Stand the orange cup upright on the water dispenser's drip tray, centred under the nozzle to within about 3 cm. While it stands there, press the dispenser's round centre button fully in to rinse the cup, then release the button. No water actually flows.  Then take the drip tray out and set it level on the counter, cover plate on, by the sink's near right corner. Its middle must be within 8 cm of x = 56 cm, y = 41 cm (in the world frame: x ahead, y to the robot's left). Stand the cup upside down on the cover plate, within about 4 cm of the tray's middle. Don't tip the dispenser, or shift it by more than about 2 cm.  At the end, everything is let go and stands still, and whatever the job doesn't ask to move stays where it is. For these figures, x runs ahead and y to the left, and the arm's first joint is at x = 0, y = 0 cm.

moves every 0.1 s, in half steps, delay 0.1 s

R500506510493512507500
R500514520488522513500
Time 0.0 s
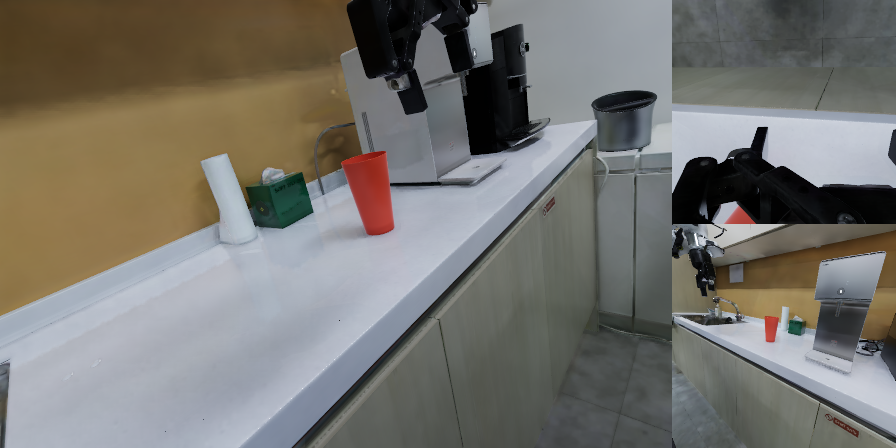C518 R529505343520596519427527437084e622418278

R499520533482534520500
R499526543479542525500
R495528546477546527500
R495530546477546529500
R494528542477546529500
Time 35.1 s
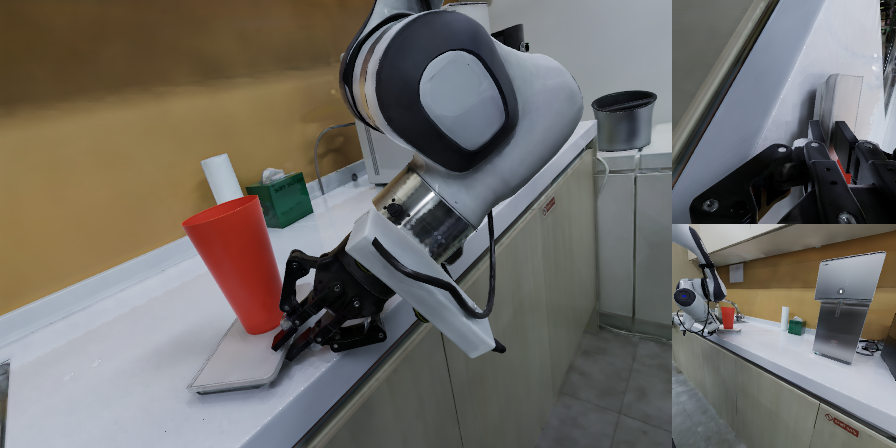C518 R472555329416554499446416501012e581425311

R456502454503482495490
R464502463503484495490
R470502472503488495490
R477502476502490498490
R484502483502492498490
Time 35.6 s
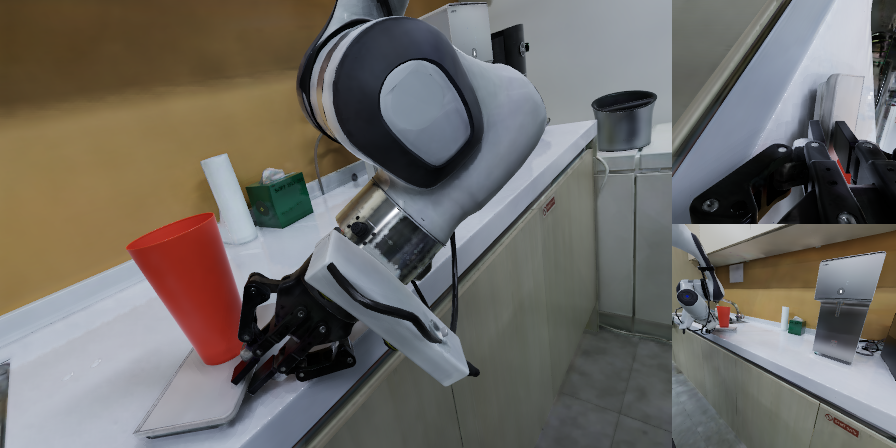C518 R464555320417555492445416496012e577427311

R487502484502492498490
R489500486502492498490
R489500484501492496490
R489500484501492496490
R489500484501492496490
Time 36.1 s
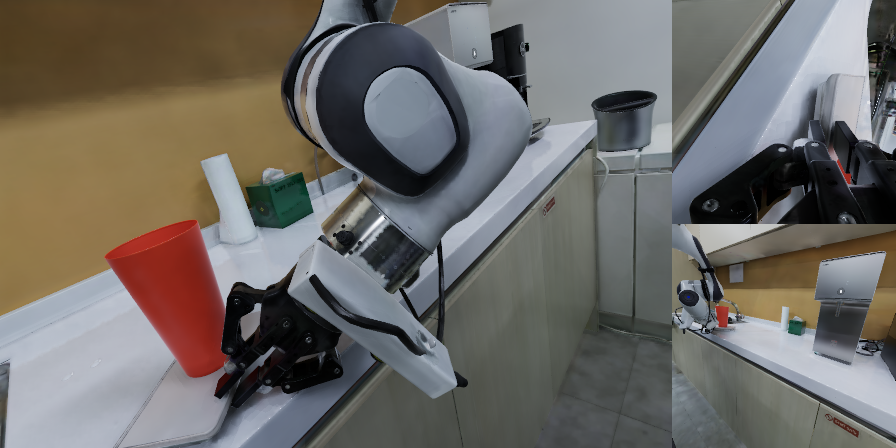C518 R461555318417555490446416494012e575428311

R494500489501494496490
R499500494e497500486
hold
hold
R506500501
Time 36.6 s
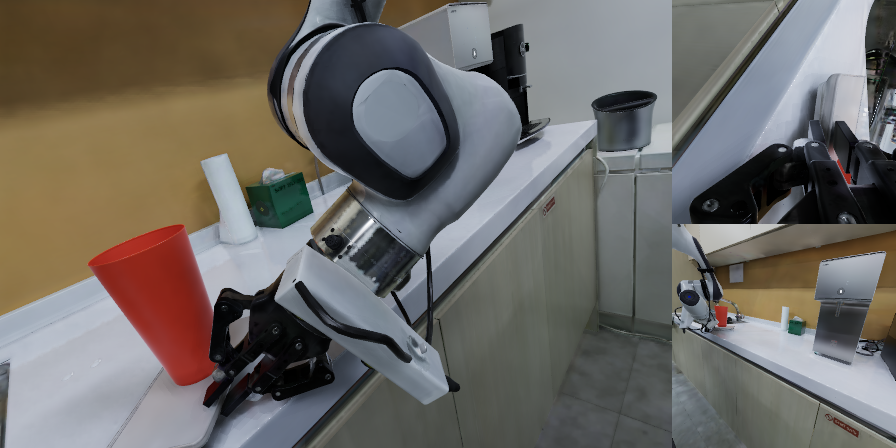C518 R459555316417555488446416492012e574428311

R507500503
R507500503
R509500502
R509500502
R508500500
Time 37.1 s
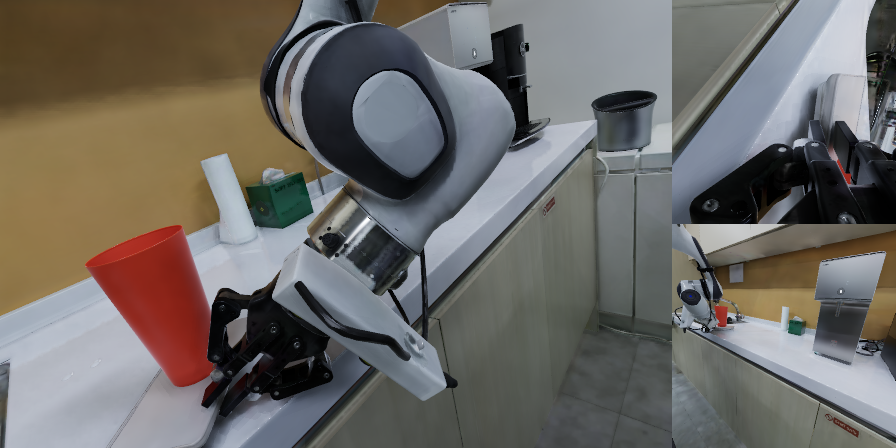C518 R459555316418555487445417492012e573428310

R506502501
R506502501
R506502501
R504502501
R504500501
R504500501
R504500501
hold
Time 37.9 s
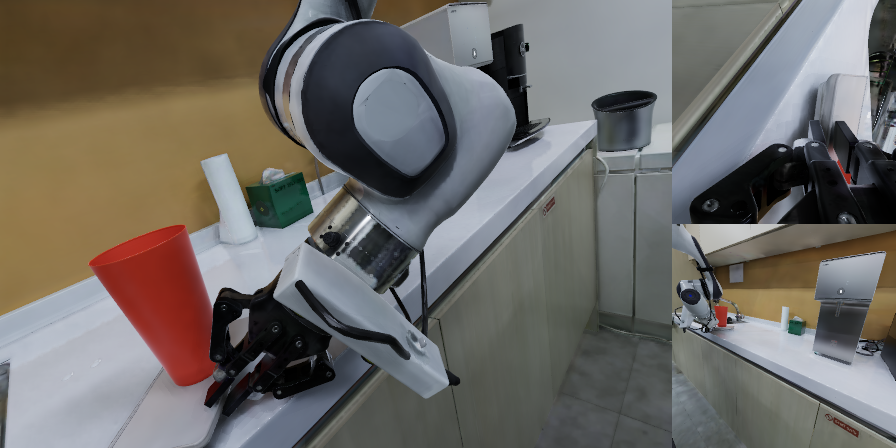C518 R460555316418556488444417492012e574428310

hold
hold
hold
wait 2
R498498498500500502514
R498498500500500502513
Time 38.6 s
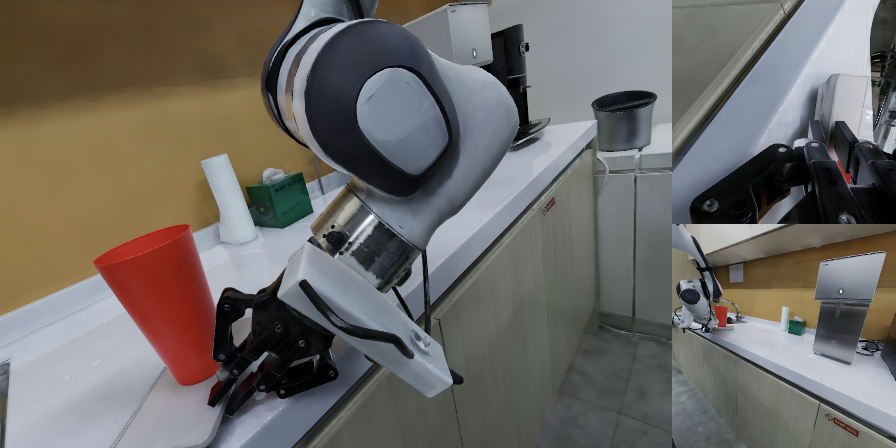C518 R460555316419557488444418492012e574428310

R498498498500500502513
R494494501500500502505
R509486502
R524482505
R540468508493504506540
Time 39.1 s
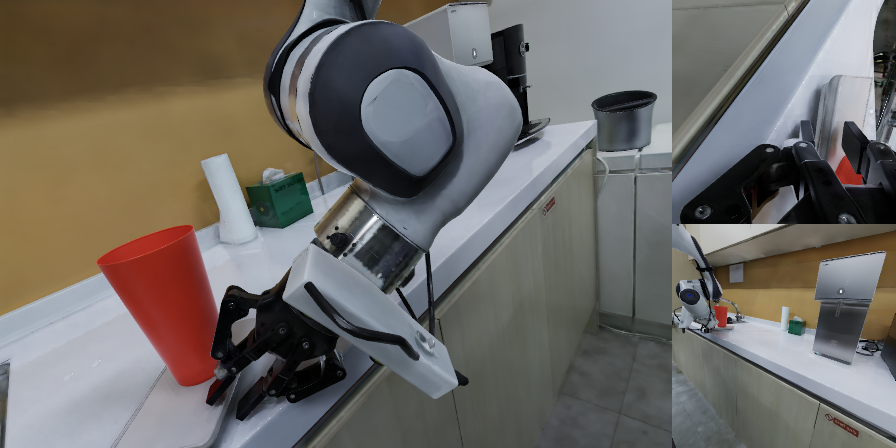C518 R462556316419557488443418492025e575428309

R551454510483510508540
R553436507470516512540
R554422503460520514540
R545426501452520516539
R537434501448520515530
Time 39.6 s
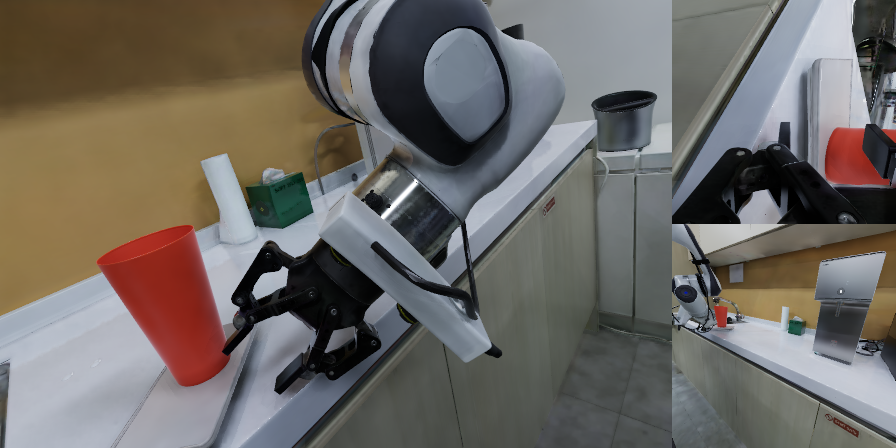C518 R469549319416552488447416507058e583423307

R527450501446518513521
R519462502446516513512
R511474506443514512500
R506480509443514512500
R503484514443514512500
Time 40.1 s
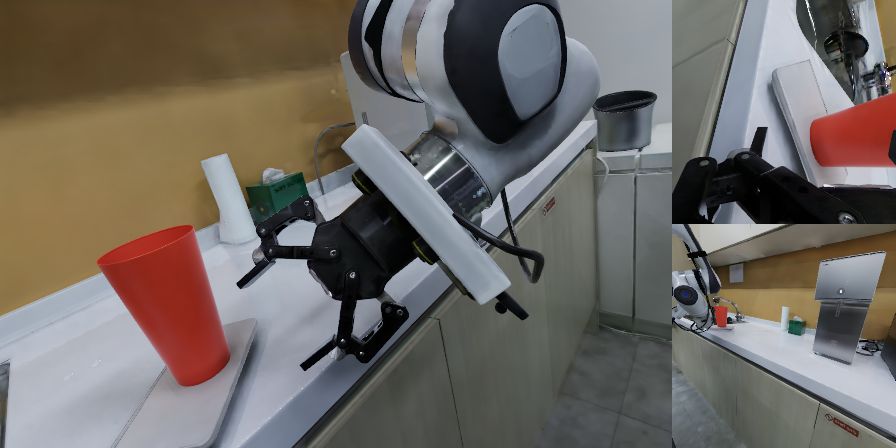C518 R474542320411541483455420539084e590420306

R499486515443512512500
R497492515441512510500
R493498516441512510500
R491502516441512510500
R489504517441510510500
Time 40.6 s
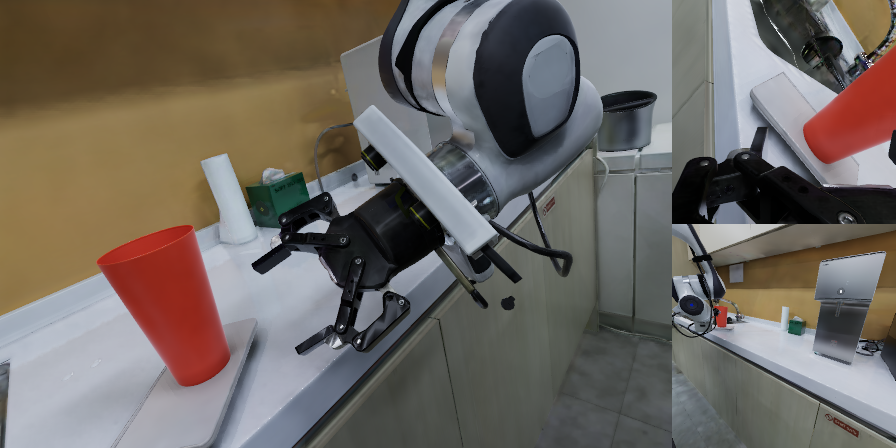C518 R475540322407530479464433565084e590421308

R490504519441510510500
R488504521441510510500
R488504521441512510500
R490504520441512510500
R488504523441512510500
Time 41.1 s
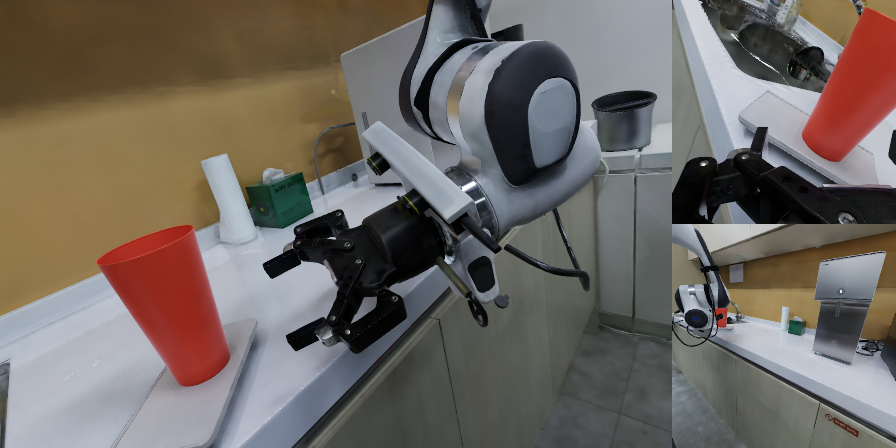C518 R474540325404516478473461588084e585424315

R489504525439512511500
R489504527439514513500
R488504529441514512500
R487504525457512509500
R488504519473508506500
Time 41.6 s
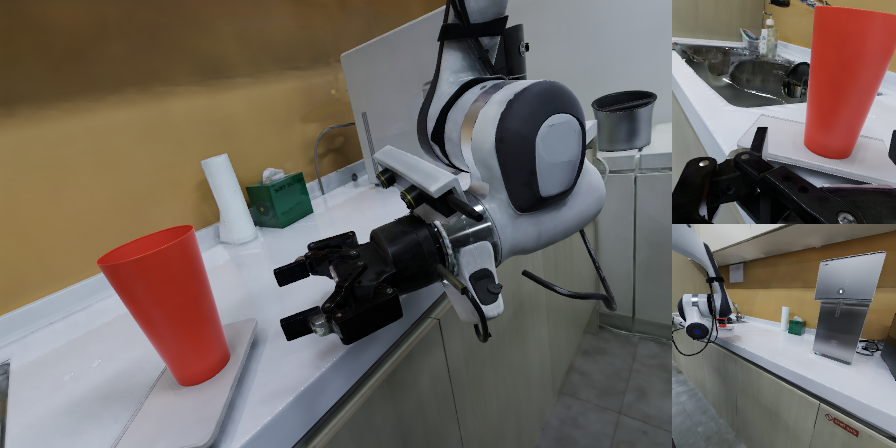C518 R474540328402504480480491598084e581427321

R487500515484506503500
R484496513489504504500
R484494511491504504500
R484496511493504504500
R488498511495504503500
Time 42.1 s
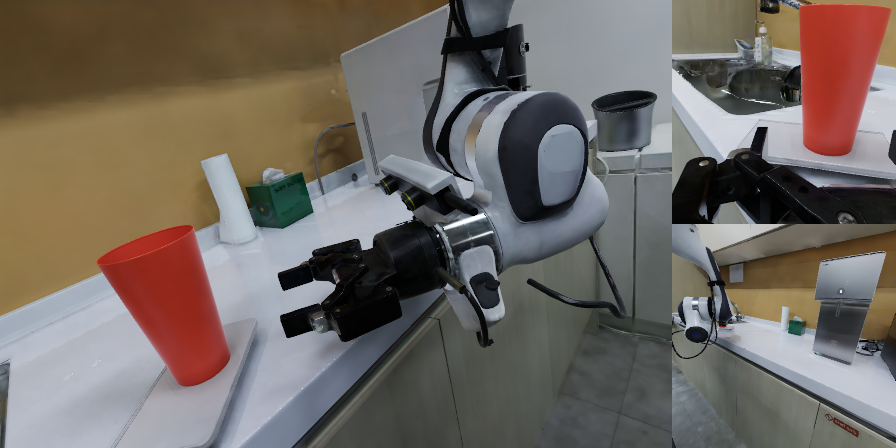C518 R474540329402501482482498598084e580429323

R489502506
R495502503
R496502501
hold
hold
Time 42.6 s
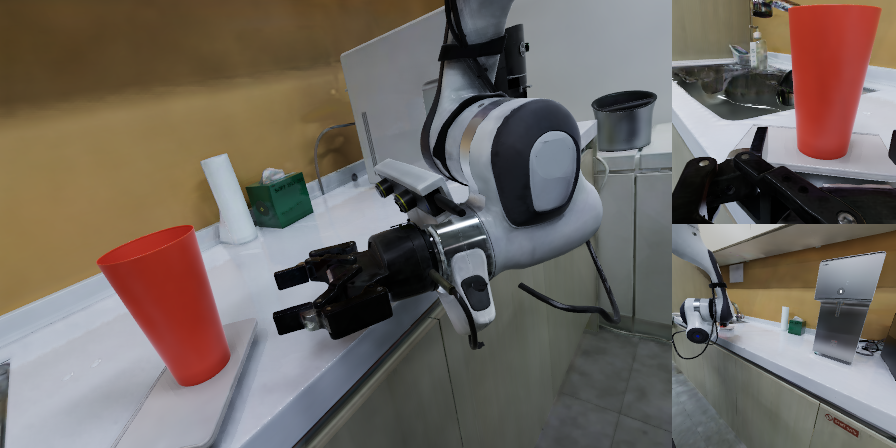C518 R473540330401500483483500599084e579430324

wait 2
R485498505
R468498515
R439500513
R418506509
R425512501
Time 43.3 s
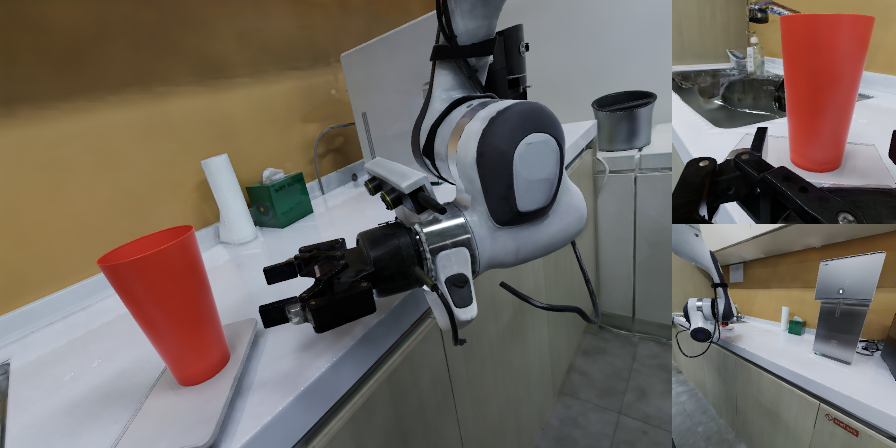C518 R469539332401498484484500599084e578430324

R421516492
R426518487501498494500
R430518486501498494500
R438518486501498494500
R447516489501498494500
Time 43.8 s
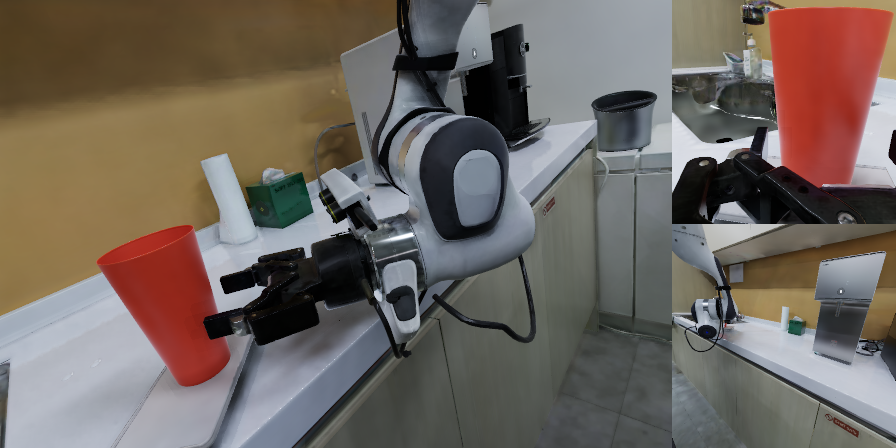C518 R455538331401497484484500599084e573434326

R455516491501500494500
R464516493501500494500
R470516492501500494500
R472516494503498493500
R474514493503498493500
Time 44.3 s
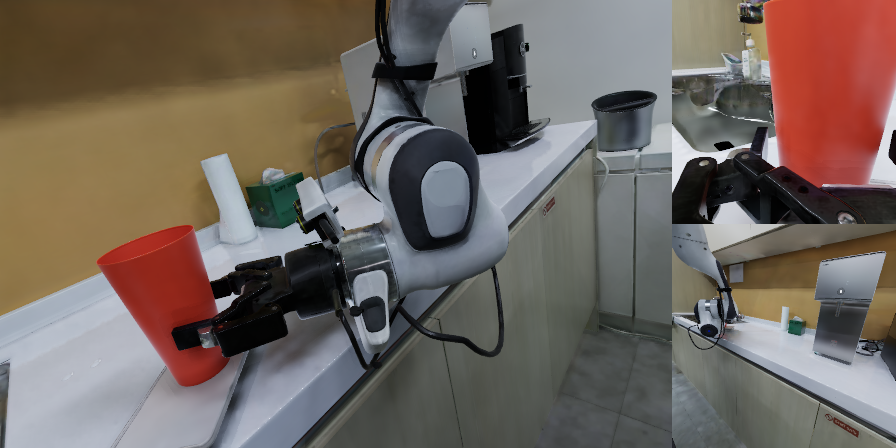C518 R449539330401497484484501599084e569436326

R474514491503498493500
R476512491503498493500
R482514491501500494500
R488514492501500494500
R493514493501500494500
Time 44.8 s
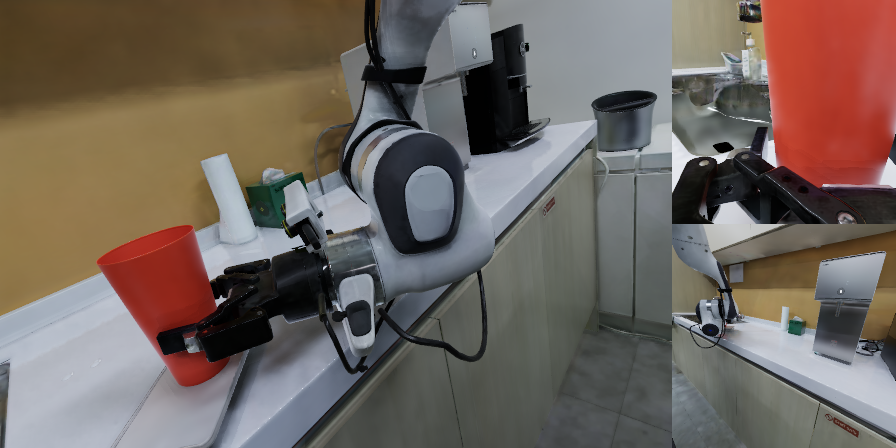C518 R446539330401497484484500599084e568438326

R495514495503498493500
R495512495503498493500
R495508495
R497506496
hold
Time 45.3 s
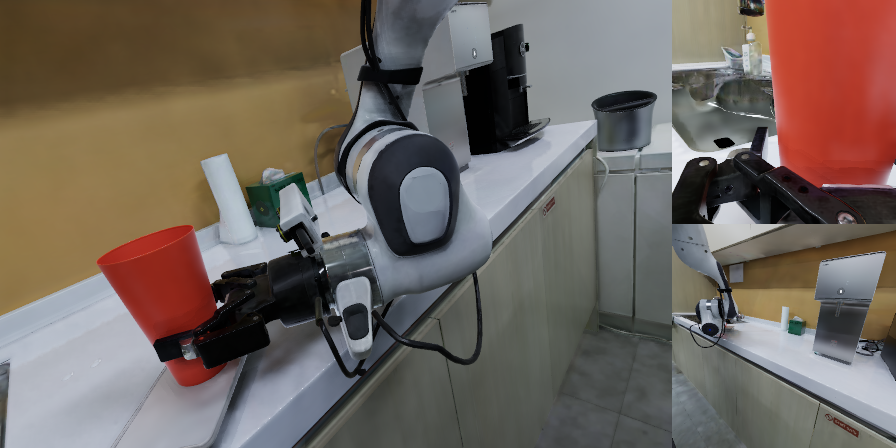C518 R445540329401499484484500599084e568438326

R503502504
R503500504
hold
hold
hold
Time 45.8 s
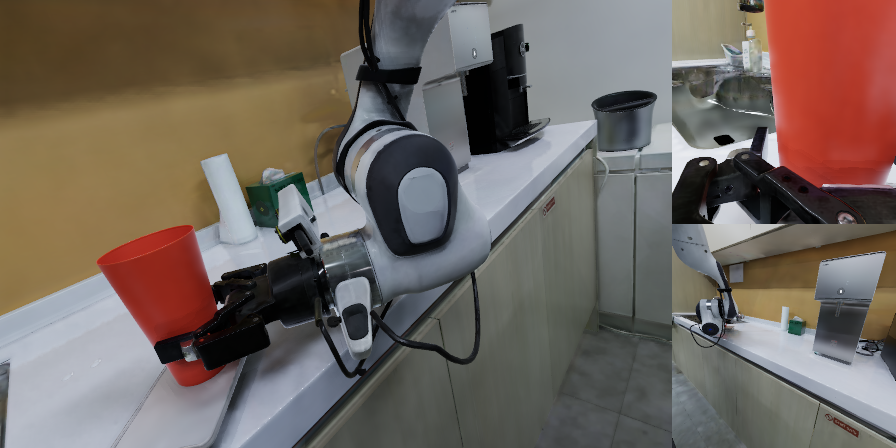C518 R445541329401500483483500599084e567438326

hold
R502498500500500500460
R502498500500500500460
R502498500500500500460
R502496500500500500460
R502496500500500500460
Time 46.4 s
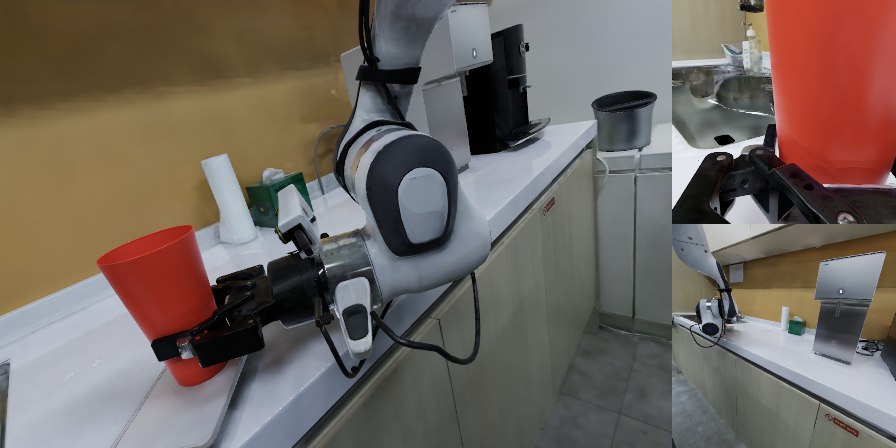C518 R445541329401500483483500599071e567438326

R502496500500500500460
R502480500500500500460
R502462500
R502444491500486500490
R503434483500472500490
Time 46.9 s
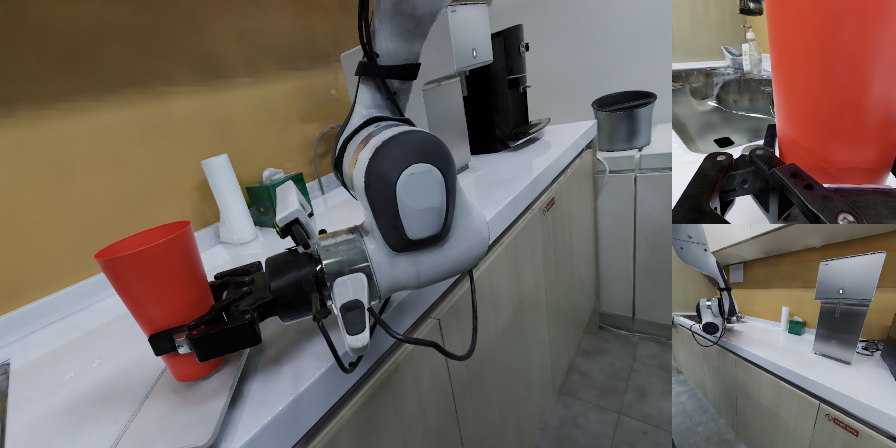C518 R444538329401500483483500599071e568437325

R506434478502462500490
R505438483502458500490
R505444485502456498490
R503446483500454498490
R501462487530466516490
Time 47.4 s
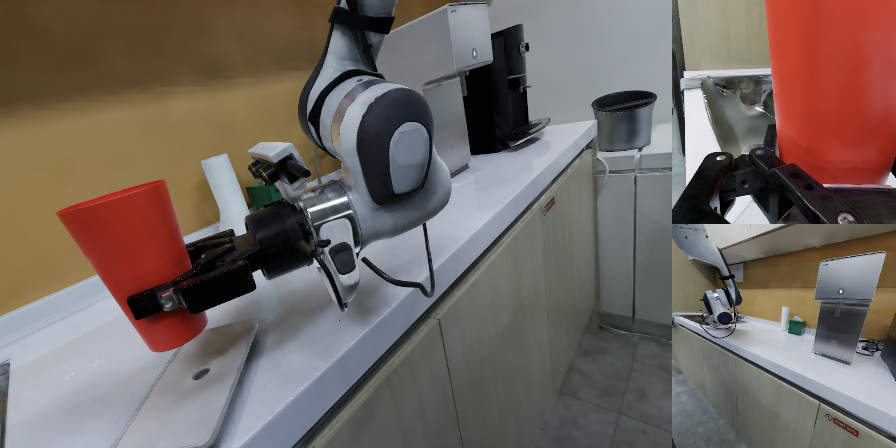C518 R444527325409501459459500591071e572433323

R501478494558480535490
R503492495591490557490
R505500493615494572490
R505502493624494578490
R504502491597494562490
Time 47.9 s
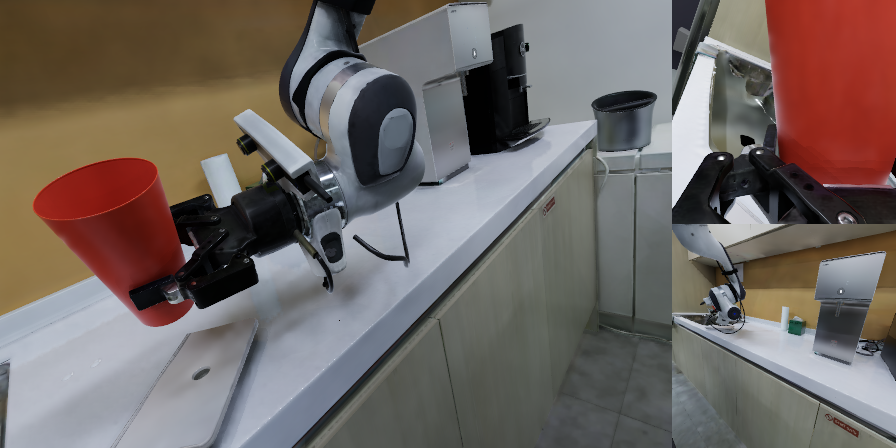C518 R444523325413502451454459579071e573433324

R503502493601494563490
R503502493613496571490
R503500493622496577490
R503500493597496562490
R501500496601496565490
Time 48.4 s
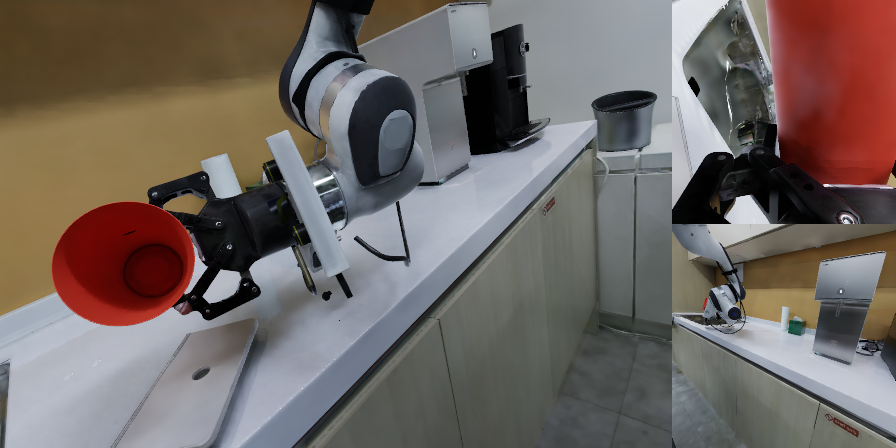C518 R445523324413502450485404522071e572433323

R501498496613496571490
R500498498623496579490
R501496496597496562490
R502496498601498565490
R501496496608498569490
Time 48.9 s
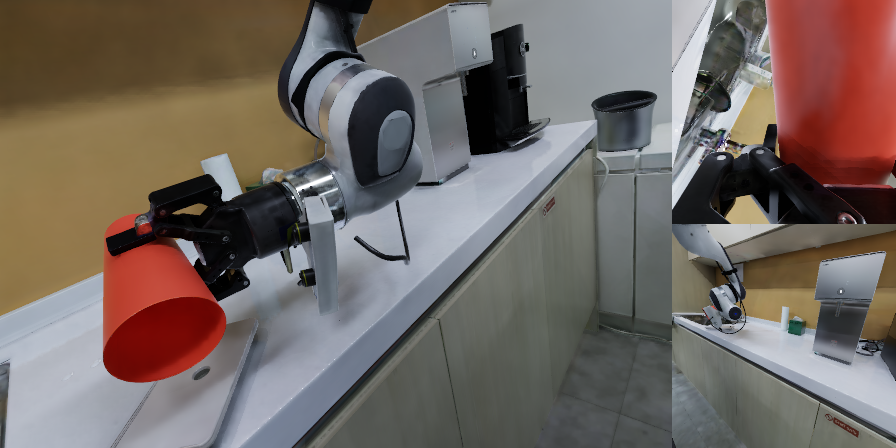C518 R445524324414502450522412459071e572433322

R501496496588498559490
R502494498597498564490
R502494498604498568490
R500494500616498576490
R500504498586500558490
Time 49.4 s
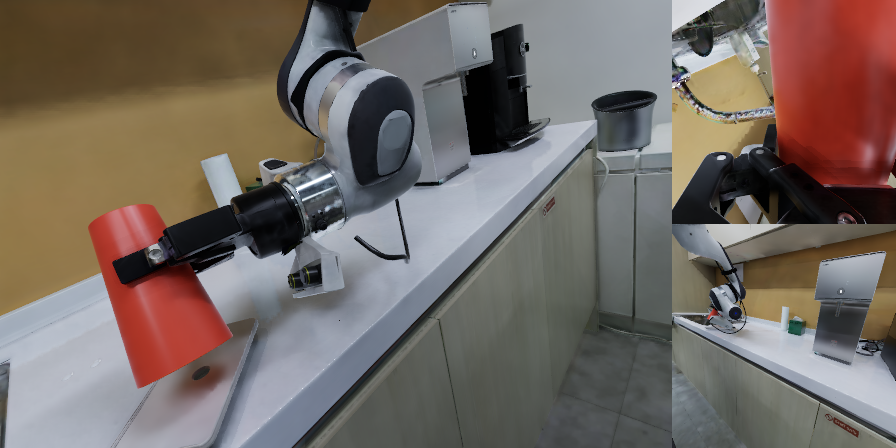C518 R445524324414503449547465419071e571433321

R502514498551500538490
R502524498525500521490
R502530498513500514490
R502532498506500511490
R500526498504500511490
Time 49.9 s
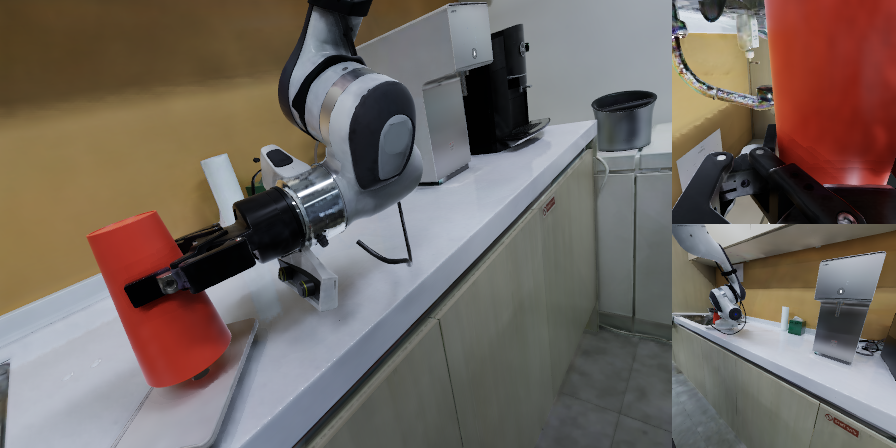C518 R445526324414503449551496414071e570433320

R500524498504500511490
R498522500504500511490
R496522501504500509490
R496522501504502509490
R494516501502502510490
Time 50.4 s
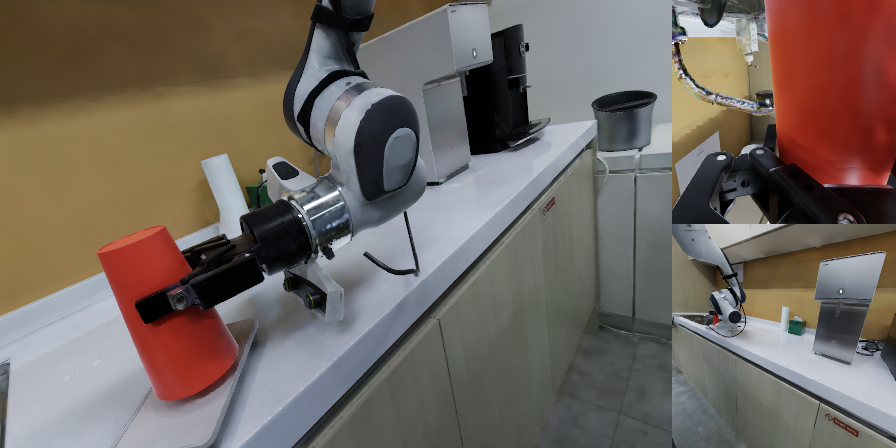C518 R445529324414503449551497414071e569435321

R494512501502500510490
R494508499502500510490
R494506501504500511490
R494504501504500509490
R494504501504500509490
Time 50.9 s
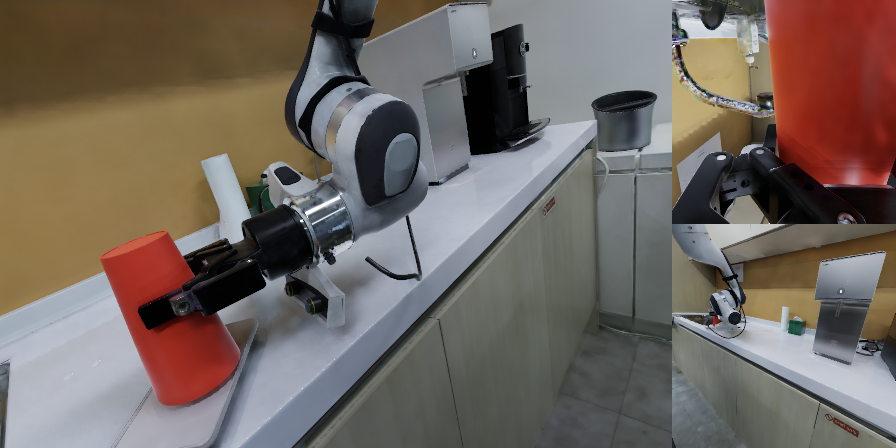C518 R445531324414503449551497414071e568436322

R496506501502500508490
R496506501501500506490
R498504500
hold
hold
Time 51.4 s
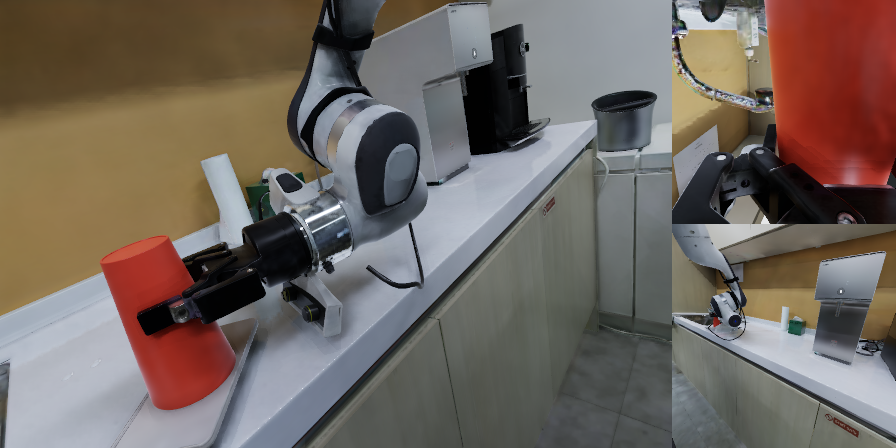C518 R444532323414500449551500414071e567437323

hold
hold
R502498502500500500514
R502498502500500500514
R502498502500500500514
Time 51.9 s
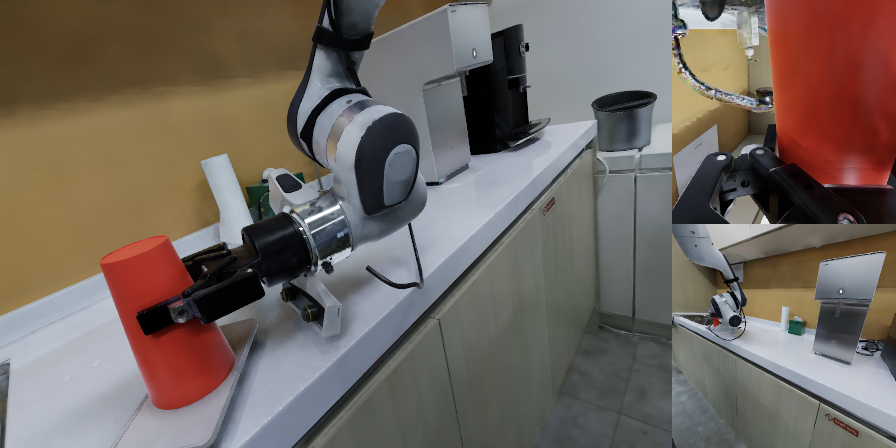C518 R444532323414500449551500414073e567437323

R502498502500500500508
R516496509
R532494516
R550488526
R569482529e533472491
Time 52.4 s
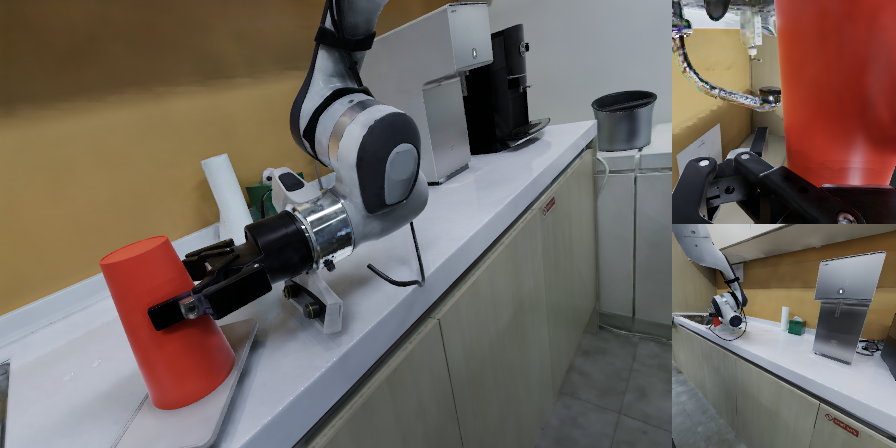C518 R445531326413499450550500413084e567437323

R584466532e548460486
R592452530
R593442524
R590434520
R569448508497498495500
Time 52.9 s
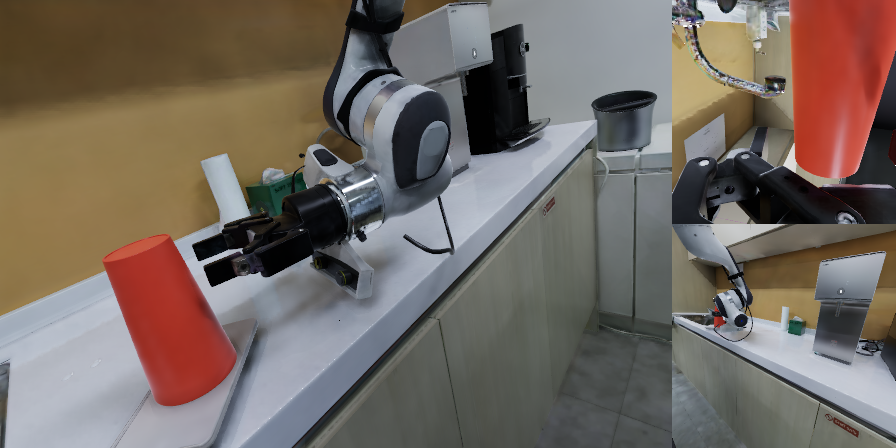C518 R457527335413499450550502413084e573433323

R549466498497498495500
R532482485497496495500
R523492481497496495500
R517496484495496495500
R516496487495496495500
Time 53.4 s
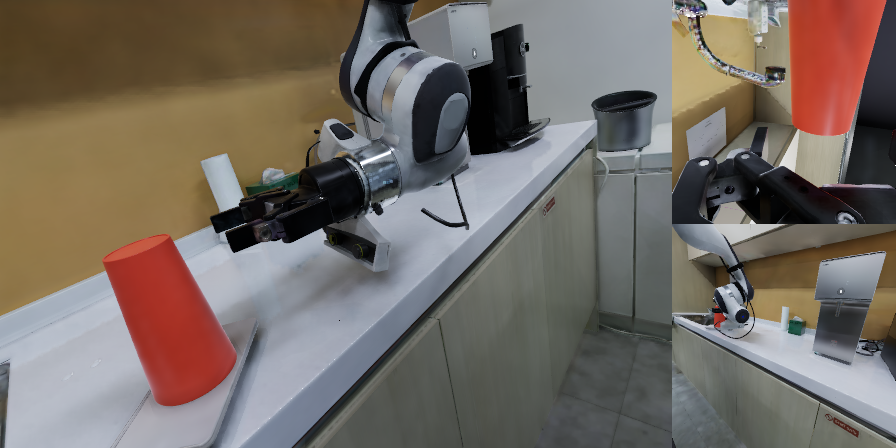C518 R462522337413499451549503413084e578429322

R514494489497496496500
R509494492
R505494497
hold
hold
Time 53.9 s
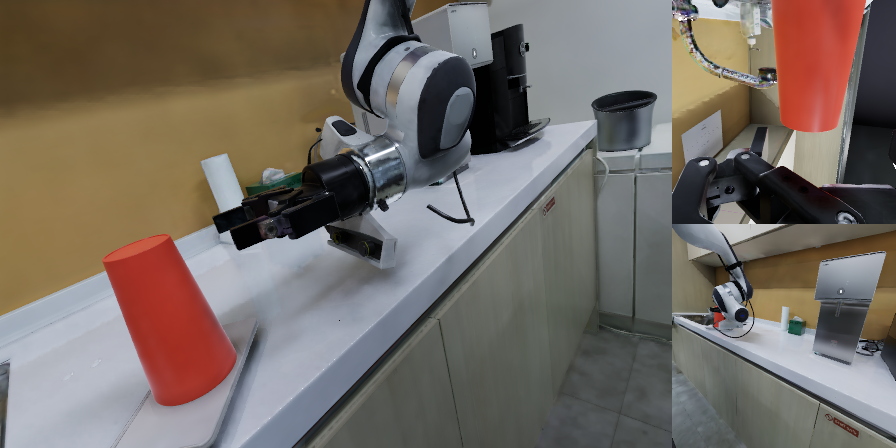C518 R464521335414500449551500414084e580428321

hold
hold
hold
hold
hold
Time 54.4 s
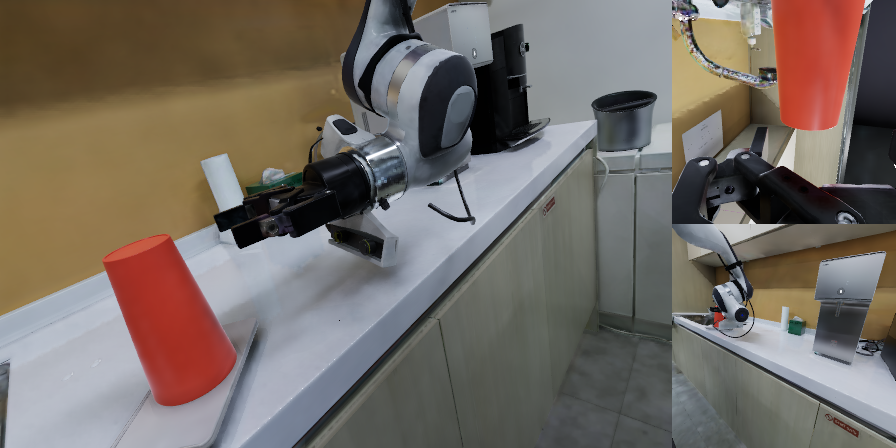C518 R464521335414500449551500414084e580428321

hold
hold
hold
hold
hold
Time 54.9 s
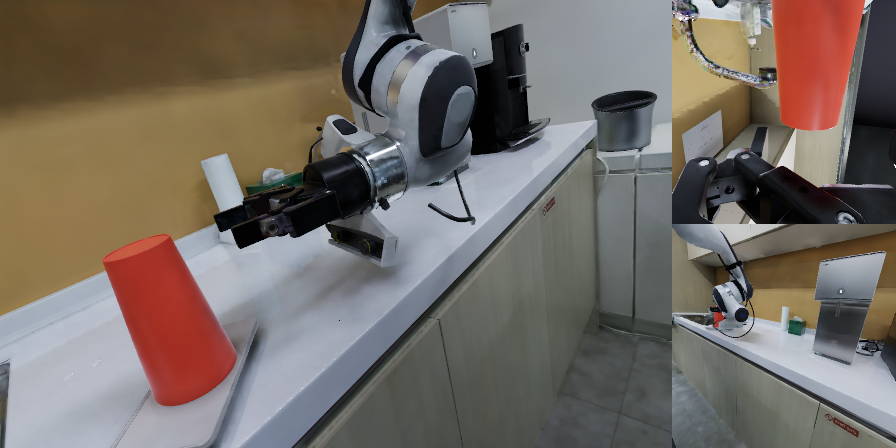C518 R464521335414500449551500414084e580428321

hold
hold
hold
hold
hold
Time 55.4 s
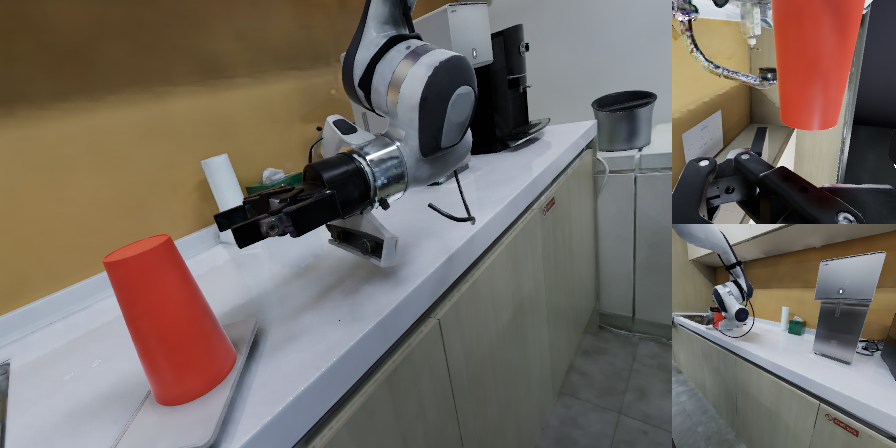C518 R464521335414500449551500414084e580428321

done
